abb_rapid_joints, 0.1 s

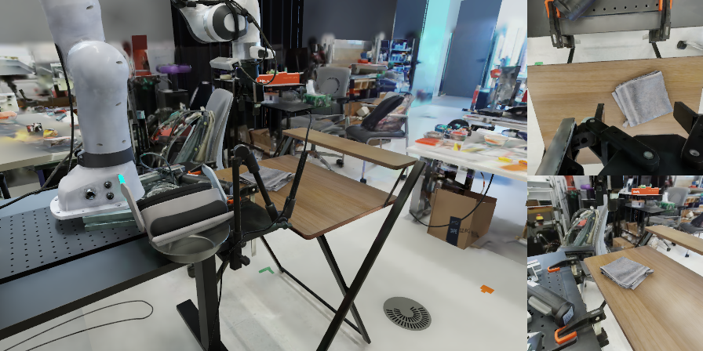R joints 5 -10 1 -146 0 137 6, 445 45 299, 2 1 -100, -2 100 1, 88. Camera -107 -871 493, 52 77 -36, 83 -56 0
MoveAbsJ [4.6,-9.9,1.1,-145.9,-0.5,137.5,6.2], vmax, fine, tool0;
g_MoveTo 88.4;

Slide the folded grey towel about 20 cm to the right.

MoveAbsJ [5.1,-1.5,1.9,-141.9,-0.2,141.6,8.3], vmax, fine, tool0;
